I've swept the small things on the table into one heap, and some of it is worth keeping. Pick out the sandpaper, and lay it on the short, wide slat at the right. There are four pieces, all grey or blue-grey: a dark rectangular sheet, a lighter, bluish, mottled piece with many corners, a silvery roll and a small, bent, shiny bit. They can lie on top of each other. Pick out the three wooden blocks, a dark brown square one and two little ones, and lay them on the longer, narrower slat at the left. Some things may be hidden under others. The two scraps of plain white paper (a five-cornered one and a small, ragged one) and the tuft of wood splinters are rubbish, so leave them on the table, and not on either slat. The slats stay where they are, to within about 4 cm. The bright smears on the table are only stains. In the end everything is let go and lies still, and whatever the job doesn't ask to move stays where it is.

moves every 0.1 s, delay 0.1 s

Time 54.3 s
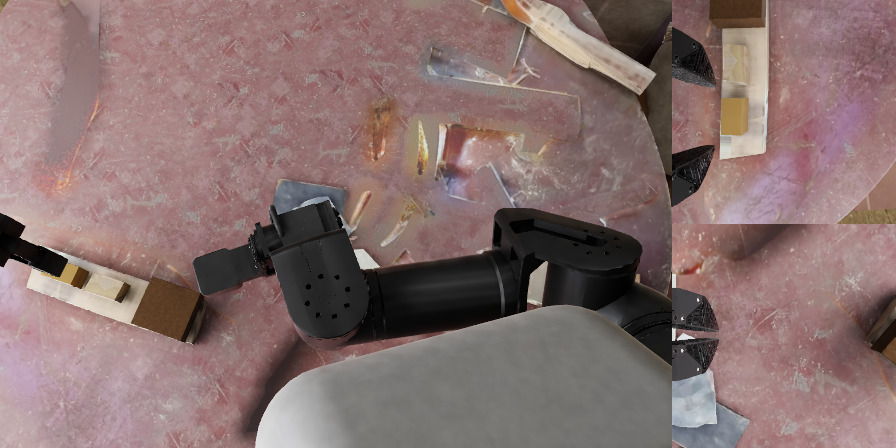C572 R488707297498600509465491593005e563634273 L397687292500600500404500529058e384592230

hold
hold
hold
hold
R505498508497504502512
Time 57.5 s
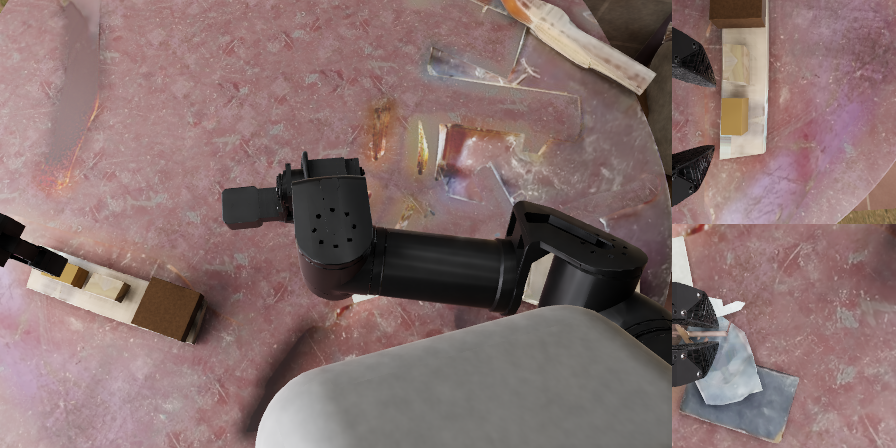C572 R496712311499600504488495599011e562635272 L397687292500600500404500529058e384592230

R501502498499500500494
R501503497499500500495
R501502498
R501502498
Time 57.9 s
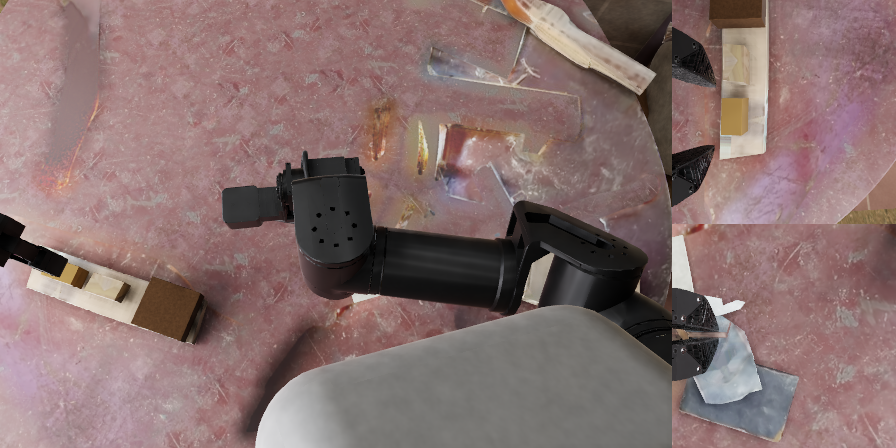C572 R496712311499600504488496599005e562635272 L397687292500600500404500529058e384592230

R501502498
R501502498500500500504
R501502498
R501502498
R501502498
R501502498
R501502498
R501502498
R501502498
R501502498
R501502498
R501496498499500500490
R501490498
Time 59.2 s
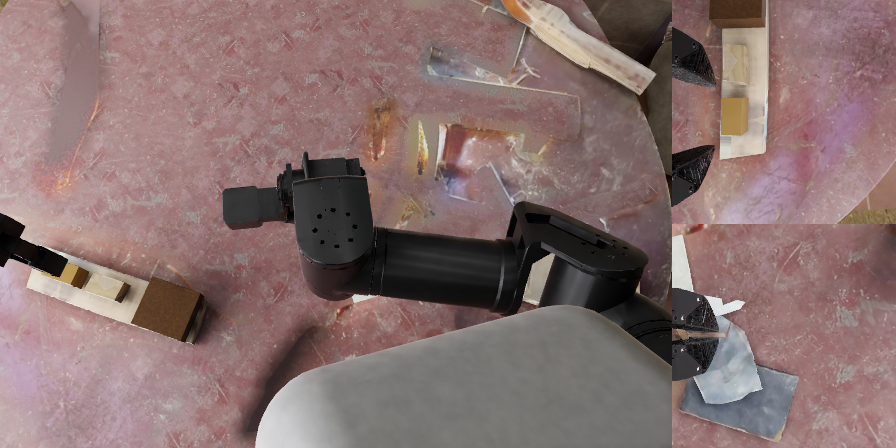C572 R496712310499600504488496599005e563635272 L397687292500600500404500529058e384592230

R510484502
R518481506
R534487509500500499496
R544491509499500499496
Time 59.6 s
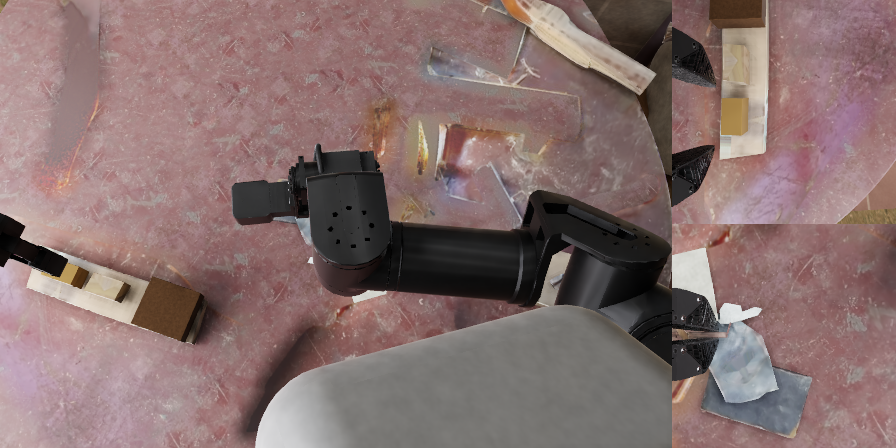C572 R501707310499600503488497599005e568633274 L397687292500600500404500529058e384592230

R546498509498500500496
R541501508498500501496
R529507506
R519511504
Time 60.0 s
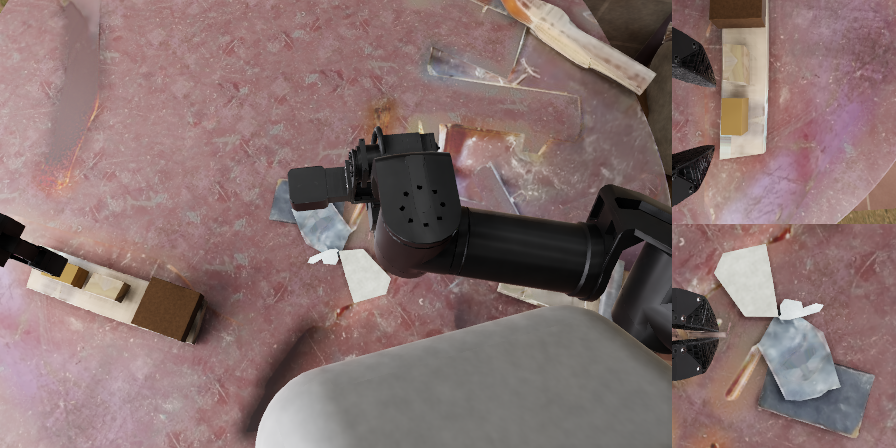C572 R518707314500600500488500599005e583632274 L397687292500600500404500529058e384592230

R508512501
R503512501
R500506501e498499501
Re499497503
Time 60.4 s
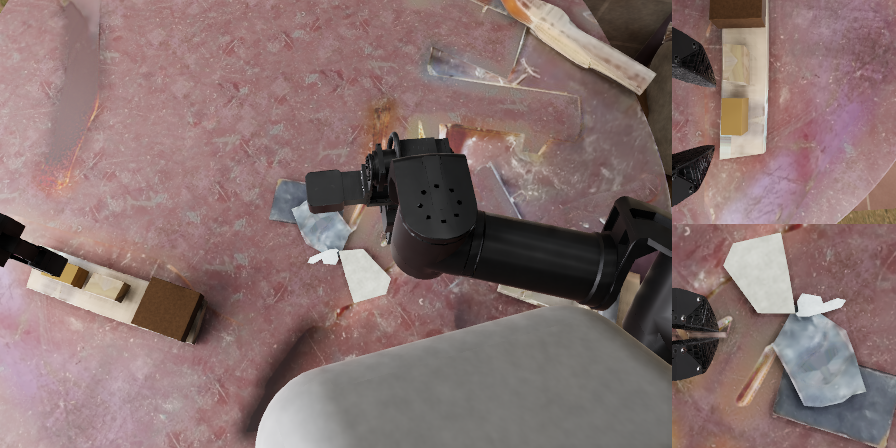C572 R522712314500600500488500599005e586634272 L397687292500600500404500529058e384592230

R500497504
R500498503
R500499503
R500499502
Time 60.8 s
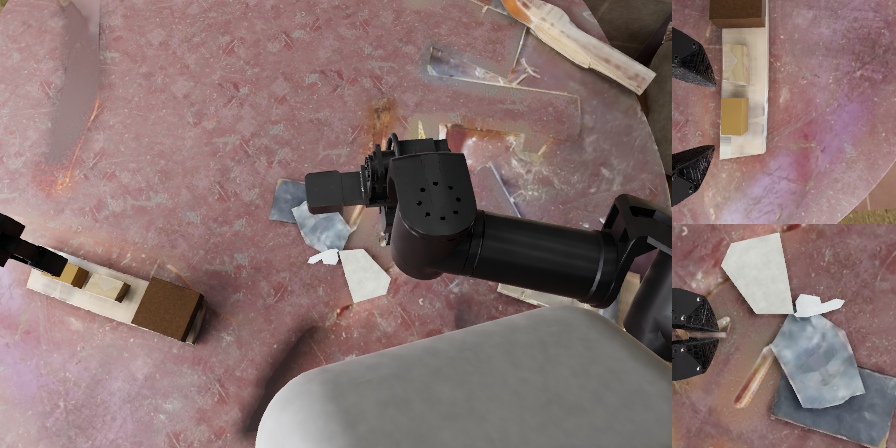C572 R521712314500600500488500599005e586634273 L397687292500600500404500529058e384592230

R500499502
hold
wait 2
R500500500499500500540
R500500500499500500540
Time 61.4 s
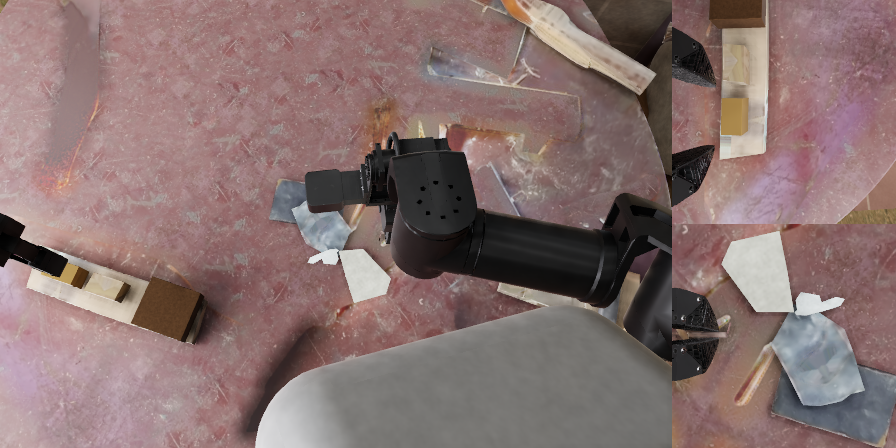C572 R521711315500600500488500599008e586634273 L397687292500600500404500529058e384592230

R500500500500500500540
R499500499500500500540
R499500499500500500540
R500500499500500500532
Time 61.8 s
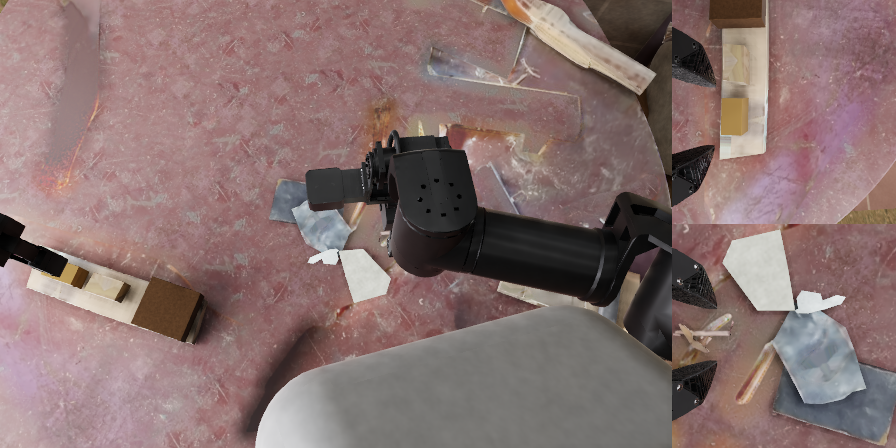C572 R521711315500600500488500599060e586633273 L397687292500600500404500529058e384592230

R500500499500500500518
R500501499500500500507
hold
hold
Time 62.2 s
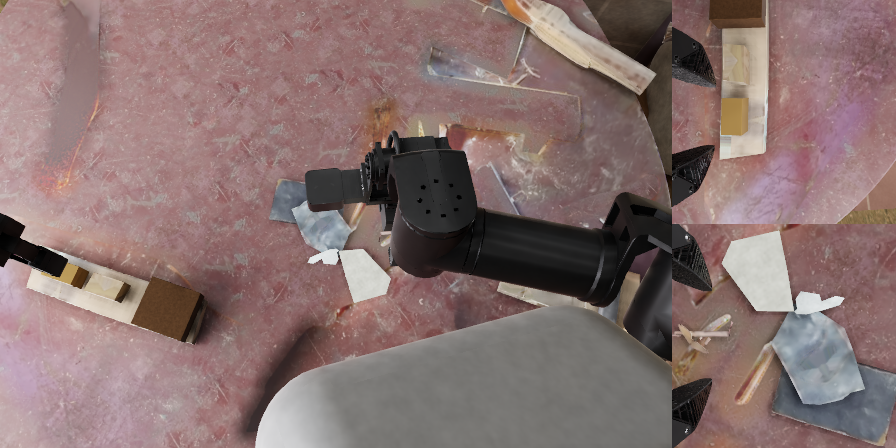C572 R521711315499600500488500599085e586633273 L397687292500600500404500529058e384592230

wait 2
R497490501
R493479501
R483479504500488499500
R478487505500478498500
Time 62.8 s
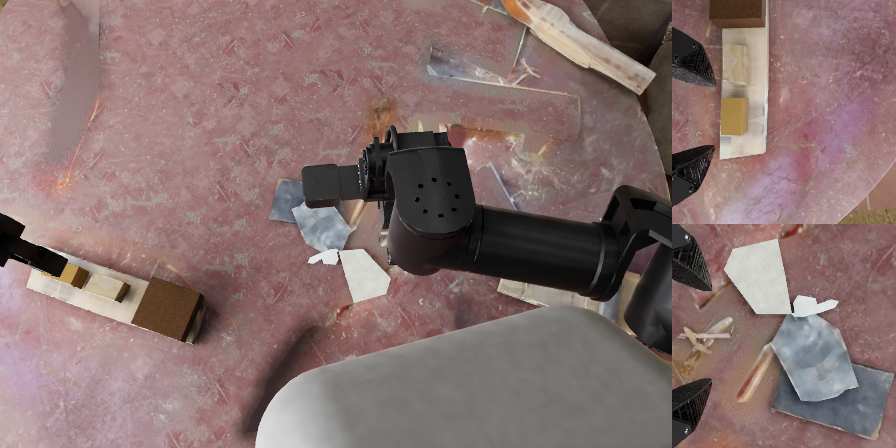C572 R519707314500600499485501599085e585631275 L397687292500600500404500529058e384592230

R481494505501472498500
R484496505501468498500
R486498505501467497500e499480513
R488498506502467497500e497479513
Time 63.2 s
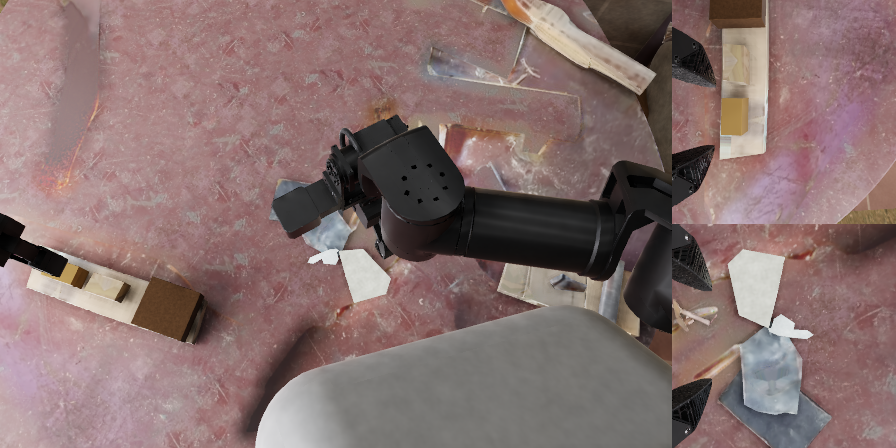C572 R511705314503600500445501584085e583626279 L397687292500600500404500529058e384592230

R487497506503466497500
R487499505502466498500
R487499505502466498500
R488499507503467498500
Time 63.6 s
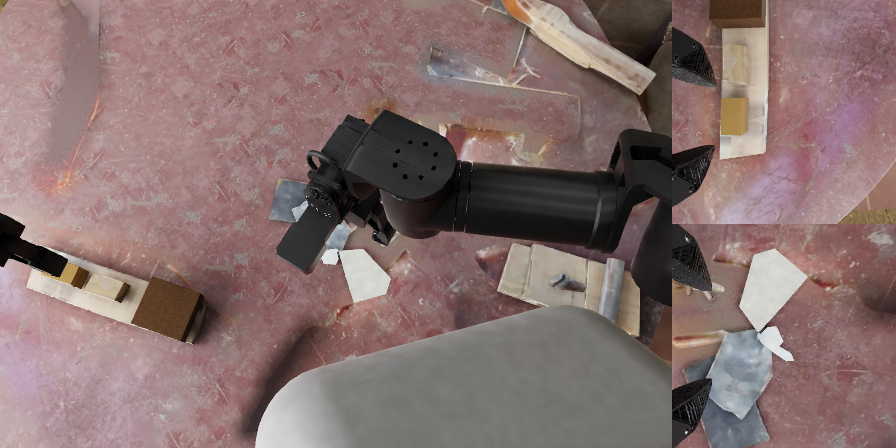C572 R505705315504600505411502546085e581619284 L397687292500600500404500529058e384592230

R487500507503467499500
R487500507503468499500
R488501507503470499500
R487502506503470499500e481493504
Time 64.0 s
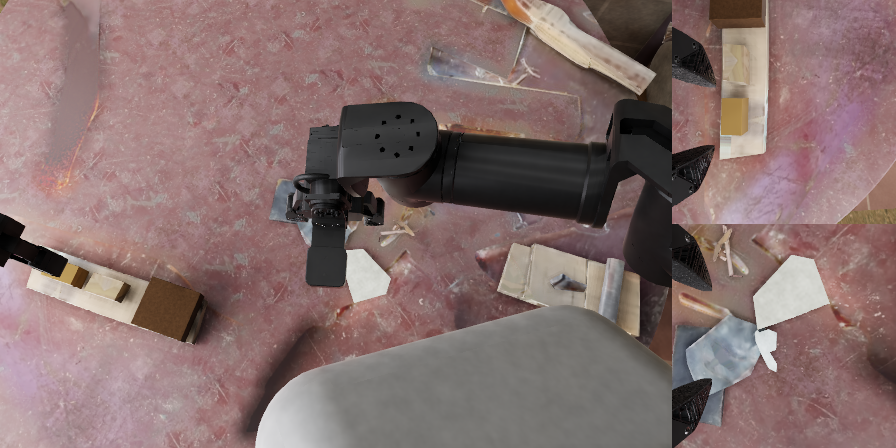C572 R500705316502600509400502504085e576613286 L397687292500600500404500529058e384592230

R489505506503472499500e481496502
R487507504503474501500
R492511504502477500500
R498514503502481499500
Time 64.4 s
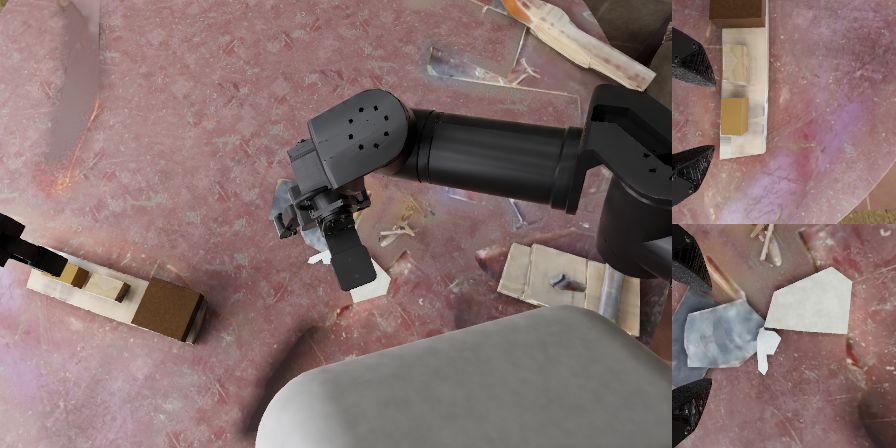C572 R494708316496599513409502458085e568610288 L397687292500600500404500529058e384592230

R500509503502490500500
R501502501
hold
hold
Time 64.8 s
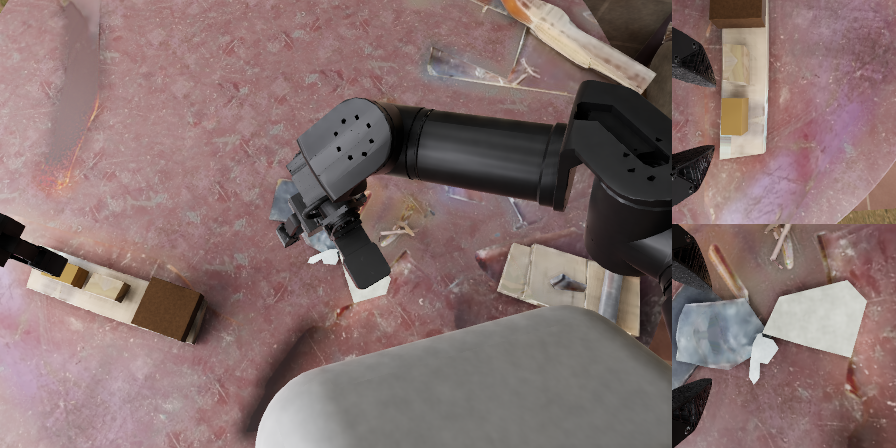C572 R494711317495599514415503447085e565609288 L397687292500600500404500529058e384592230

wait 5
R500502500
R500505500
R501506500
R501507498
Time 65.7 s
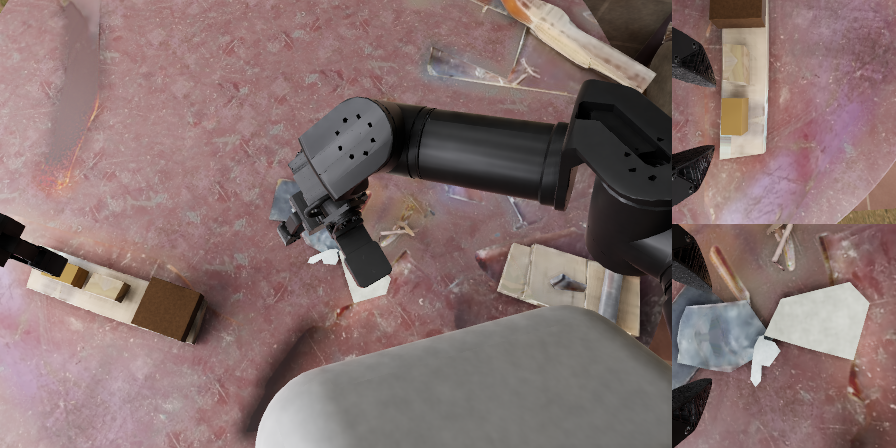C572 R494712318495599514415503447085e565609288 L397687292500600500404500529058e384592230

R500507498
R500507499
R500505499e498510496
R500504499e498510496
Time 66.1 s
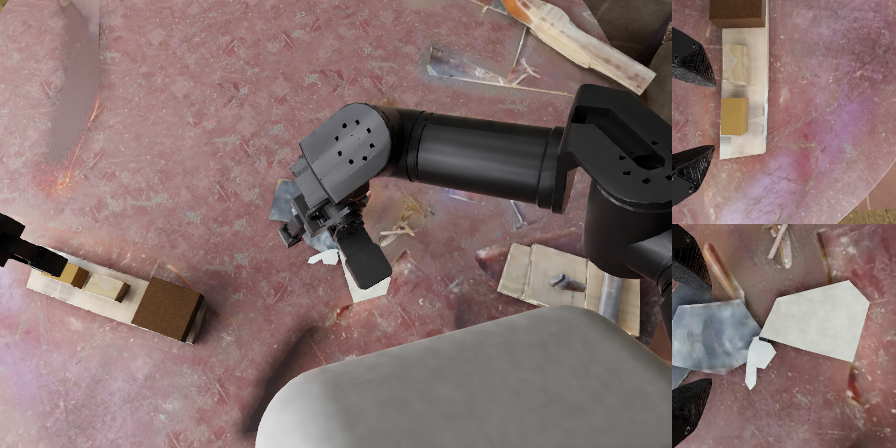C572 R494714317495599515415503447085e565611287 L397687292500600500404500529058e384592230

R499504498
R500504500
R500504500
R499504499
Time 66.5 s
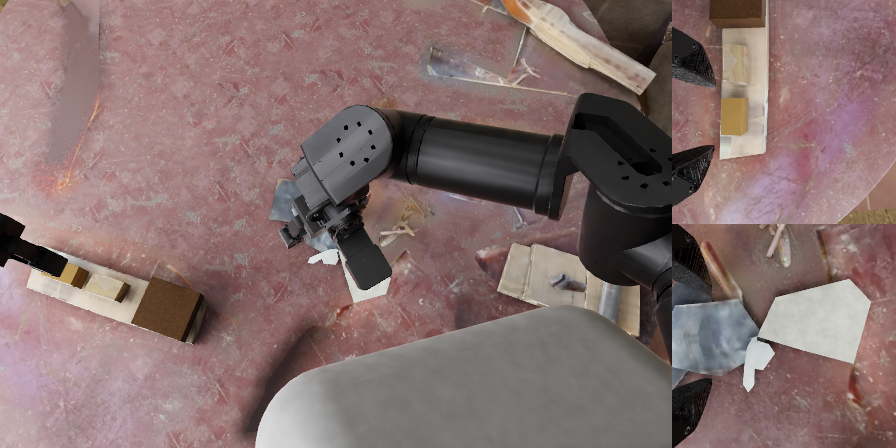C572 R495715318495599514415503447085e565613286 L397687292500600500404500529058e384592230

R499504498
R500505498
R500505499
R500500500
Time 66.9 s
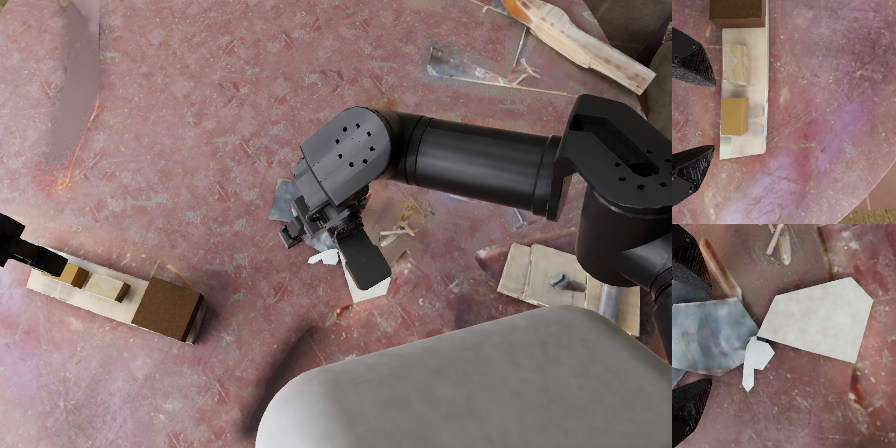C572 R494716318494599514415503447085e564613286 L397687292500600500404500529058e384592230

R500500500
hold
hold
hold
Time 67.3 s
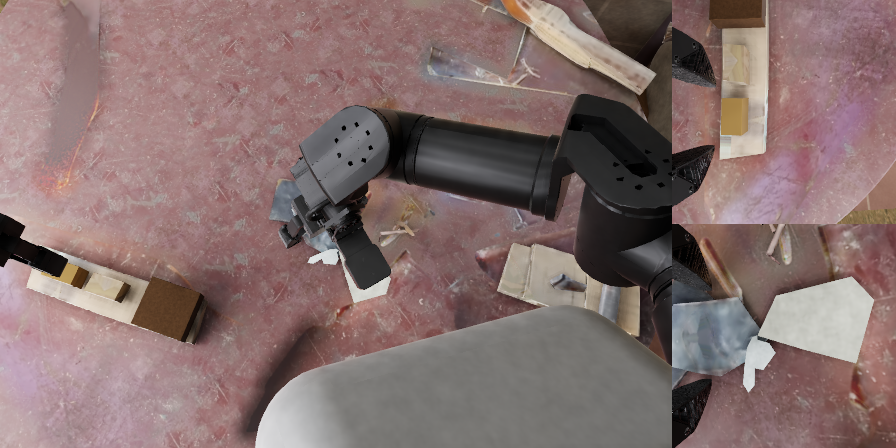C572 R494716318494599514415503447086e564613286 L397687292500600500404500529058e384592230

hold
R500499500500500500494
R500497499500500500494
R500497499500500500489
R500498500500500501489
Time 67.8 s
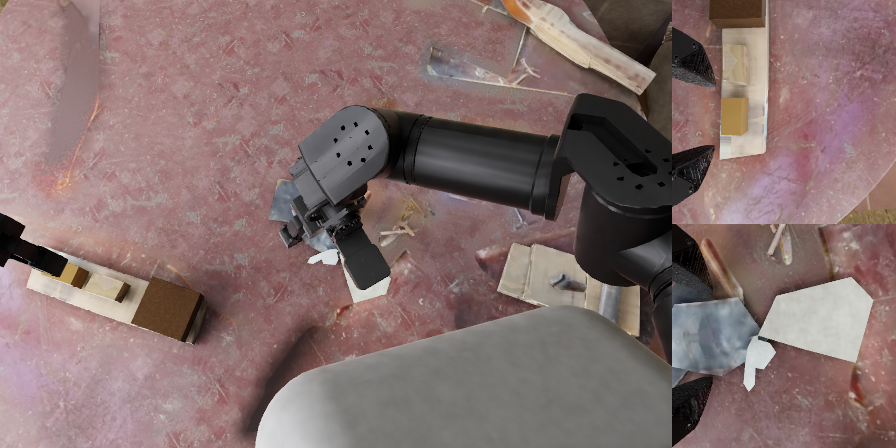C572 R494715318495599514415503447083e564613286 L397687292500600500404500529058e384592230

R500500500500500501489
R500501499500500500489
R499501499500500500489
R499501498500501501489
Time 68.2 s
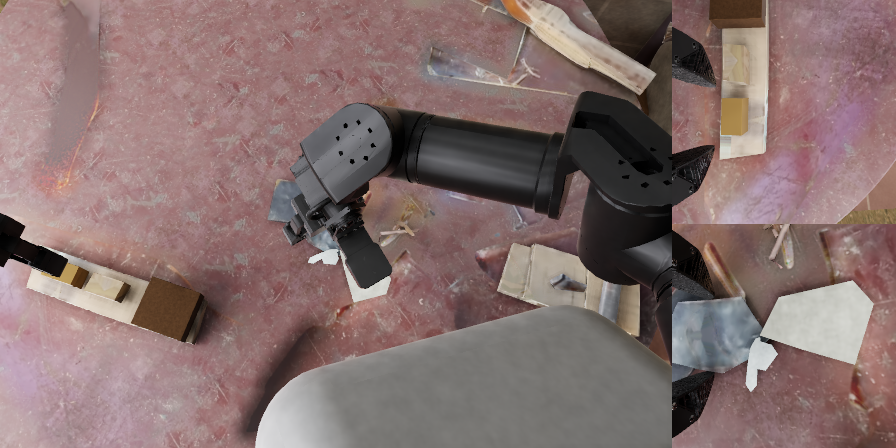C572 R494714318495599515415503447072e565612287 L397687292500600500404500529058e384592230

R500502498499501501489
R500502497499500500494
R500502497499500500494
R500502497500500500494
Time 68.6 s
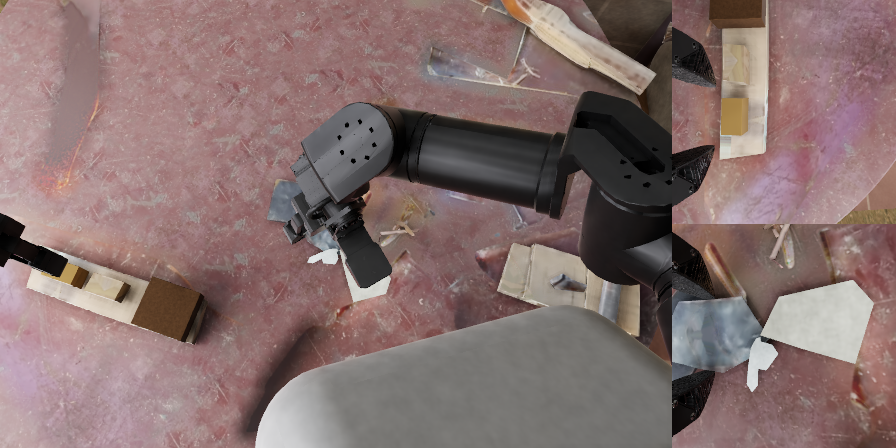C572 R494714318494599515415503447071e565612287 L397687292500600500404500529058e384592230

R500502498499500500504
R500502497
R500502498
R500502498
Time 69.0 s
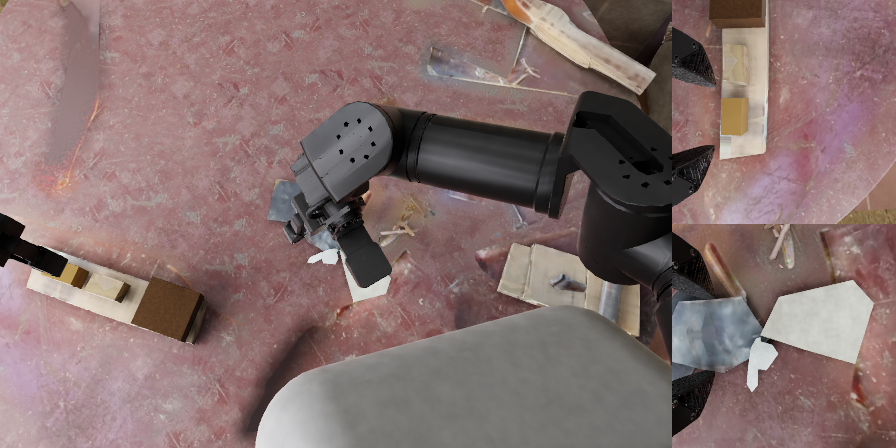C572 R494714318494599515415503447071e565612287 L397687292500600500404500529058e384592230

R500502498
R500496500500500500490
R499491502
R500483509
R501477518
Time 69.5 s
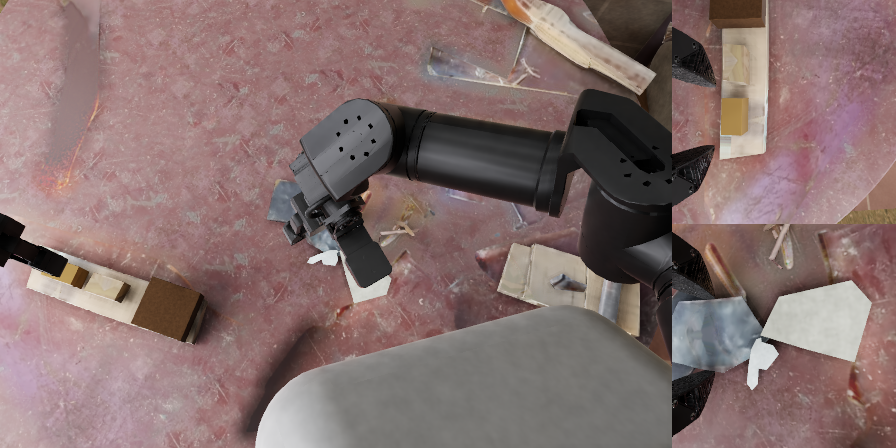C572 R494713318495599514415503447071e565611287 L397687292500600500404500529058e384592230

R512465516501498501490
R521455509501495501490
R541461499501491500490
R551471489501488501490e559491496
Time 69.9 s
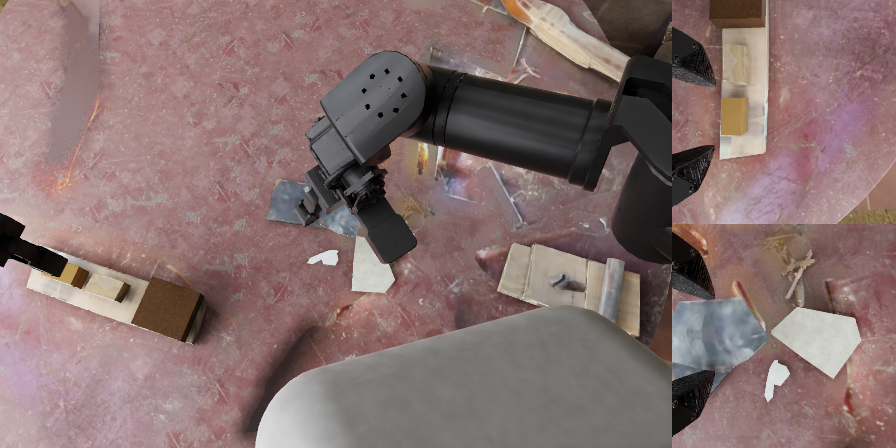C572 R501699321494599513418503442071e573605289 L397687292500600500404500529058e384592230

R559486482500487501490e563499488
R558493479500487501490
R559498477500486501490
R559498477500485501490
